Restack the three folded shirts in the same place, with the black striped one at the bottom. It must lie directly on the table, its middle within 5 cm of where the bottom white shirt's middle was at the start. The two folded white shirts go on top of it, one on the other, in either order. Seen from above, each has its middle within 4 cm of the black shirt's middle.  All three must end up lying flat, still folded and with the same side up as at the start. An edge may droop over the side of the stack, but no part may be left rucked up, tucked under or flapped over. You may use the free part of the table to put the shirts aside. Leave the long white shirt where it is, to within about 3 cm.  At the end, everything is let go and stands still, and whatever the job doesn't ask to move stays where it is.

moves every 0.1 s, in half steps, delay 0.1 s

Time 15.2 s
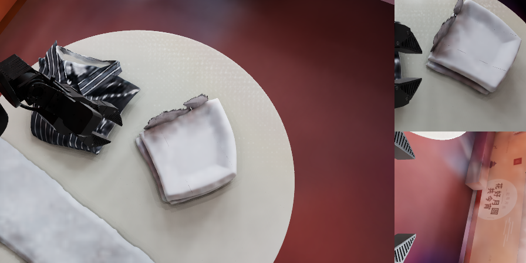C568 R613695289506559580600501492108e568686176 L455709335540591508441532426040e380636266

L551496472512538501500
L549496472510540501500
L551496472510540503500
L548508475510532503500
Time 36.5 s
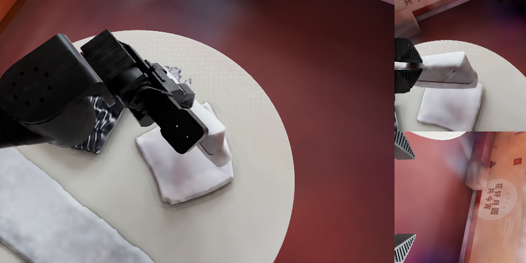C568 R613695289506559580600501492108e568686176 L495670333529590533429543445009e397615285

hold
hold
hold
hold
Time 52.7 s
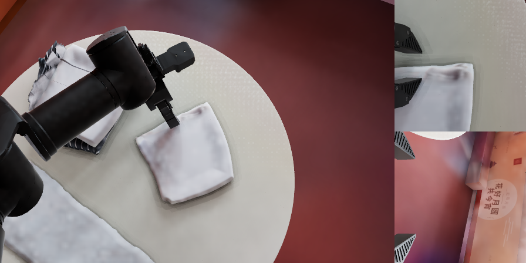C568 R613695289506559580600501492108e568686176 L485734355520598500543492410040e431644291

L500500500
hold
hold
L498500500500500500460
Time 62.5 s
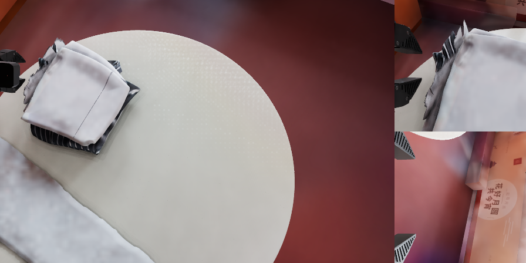C568 R613695289506559580600501492108e568686176 L392718378514582556489557419039e380629268

L500516498507516509500
L502516498509516509500
L500514498507510505500
L502512496504508504500
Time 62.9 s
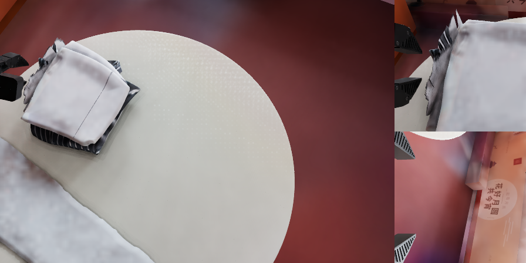C568 R613695289506559580600501492108e568686176 L393721378515579559477561424039e380630268

L500510498505510506500
L502508498502506504500
hold
hold
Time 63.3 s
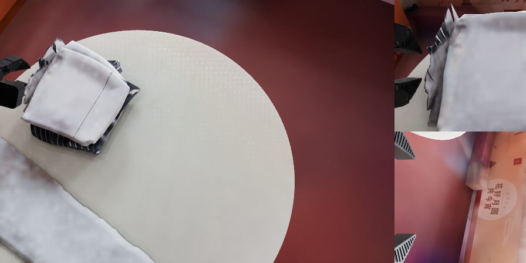C568 R613695289506559580600501492108e568686176 L393722378516578560471562427039e380631268

hold
hold
L502510500
L504518500
L511534495
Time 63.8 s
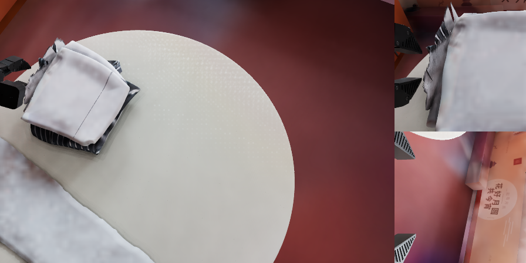C568 R613695289506559580600501492108e568686176 L393723378516578560471562427039e381631269

L515546492
L525542487
L530532485
L542514481
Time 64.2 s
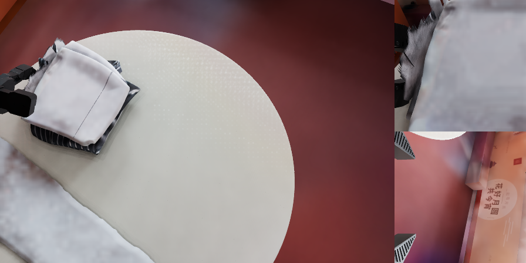C568 R613695289506559580600501492108e568686176 L397731377515578560471562427039e382633269

L550508476
L567504472
L577504469
L558502478
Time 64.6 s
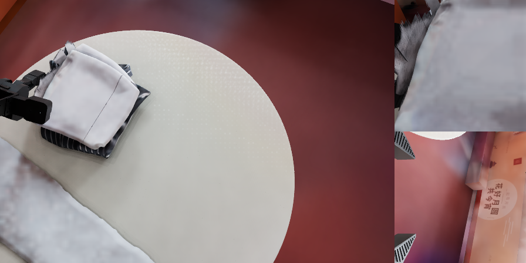C568 R613695289506559580600501492108e568686176 L407732373515578561472562427040e380632267

L558502476
L559502473
L563502473
L565502473
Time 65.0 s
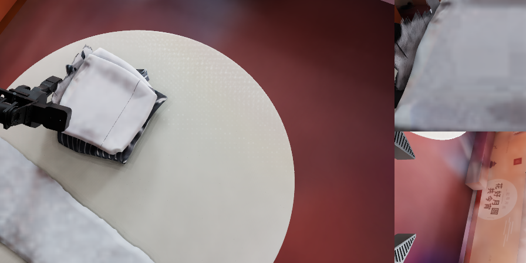C568 R613695289506559580600501492108e568686176 L416732369515578561472562427040e379632266

L565502473
L563502473
L567502472
L567502470
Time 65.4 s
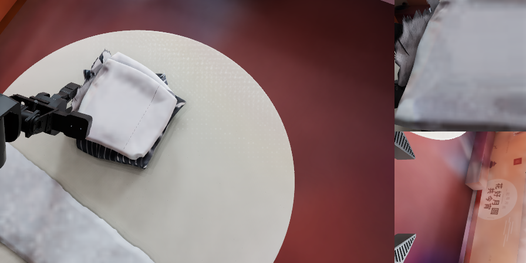C568 R613695289506559580600501492108e568686176 L427731365515578561472562427040e379632267

L563502473e506516501
L565504471e508520503
L567504470
L565504471
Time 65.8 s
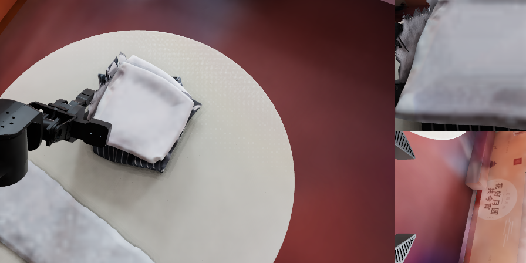C568 R613695289506559580600501492108e568686176 L439731360514578561472563427040e381635268

L567504470
L565504469
L563504471
L563504469
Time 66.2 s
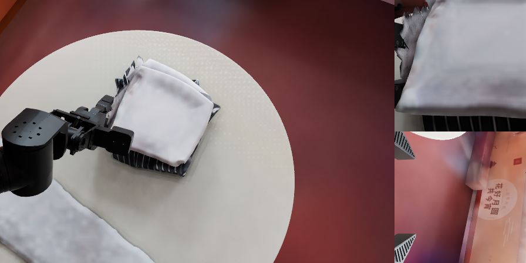C568 R613695289506559580600501492108e568686176 L450731356515578561472563427040e384637270

L551504474
L553504472
L538504480498502498495
L528506483498502500495
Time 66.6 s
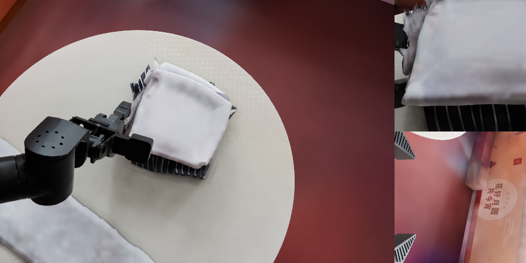C568 R613695289506559580600501492108e568686176 L459731353516578561472563427040e388640273

L526506483
L530506481
L524506483
L521506486
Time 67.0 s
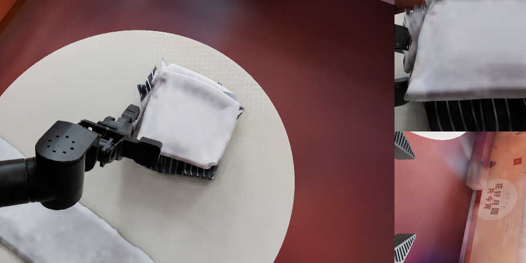C568 R613695289506559580600501492108e568686176 L463731351515577561472563428037e390641274

L519506486
L518506484e506514497
L518508484e506514497
L517508486
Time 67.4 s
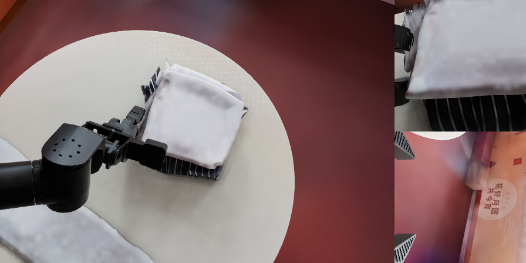C568 R613695289506559580600501492108e568686176 L466731350515577562471563428036e391642275

L513506487
L507508489
L505508489
L505508489
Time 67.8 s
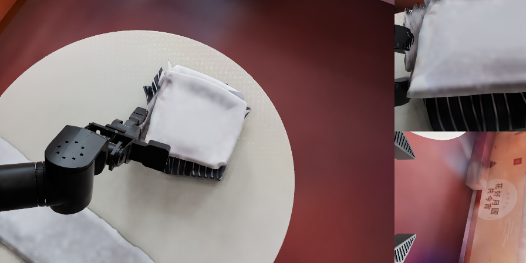C568 R613695289506559580600501492108e568686176 L467731350516577561471563428036e392643275

L503508492
L503506492
L503506492
L503506492
L503506492
L491502495
L482498498
